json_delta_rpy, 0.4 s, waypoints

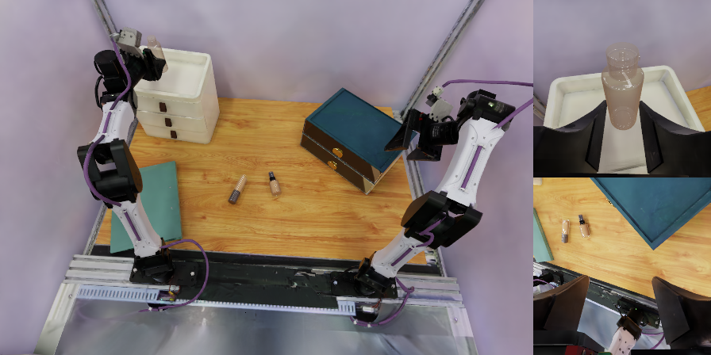R 313 -359 302, 45 45 -77, 6 -88 -48, 85. L 594 386 338, 96 -28 0, -28 -96 0, 39. Camera -182 6 949, 51 1 -86, 5 -100 3

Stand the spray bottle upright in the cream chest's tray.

{"right": {"rotation": {"roll": 0.0, "pitch": 0.1, "yaw": 0.0}}, "left": {"position": {"x": 4.4, "y": -1.0, "z": -40.8}, "rotation": {"roll": -0.3, "pitch": 0.8, "yaw": 0.7}, "grip": 0.00}}
